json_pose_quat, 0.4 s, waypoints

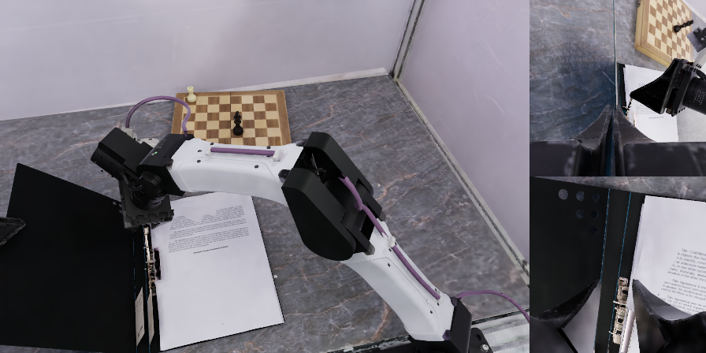R 347 142 58, 44 29 -85, 14 -96 -26, 32. L 302 316 180, 86 -33 -40, 0 -76 65, 2. Camera -116 14 717, 62 -15 -77, -22 -98 1
{"right": {"position": [0.347, 0.142, 0.058], "rotation": [0.142, -0.961, -0.038, -0.234], "gripper": 0.032}, "left": {"position": [0.302, 0.316, 0.180], "rotation": [0.300, 0.818, 0.170, 0.460], "gripper": 0.002}}

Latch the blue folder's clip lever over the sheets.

{"right": {"position": [0.345, 0.139, 0.044], "rotation": [0.132, -0.964, -0.039, -0.225], "gripper": 0.027}, "left": {"gripper": 0.000}}
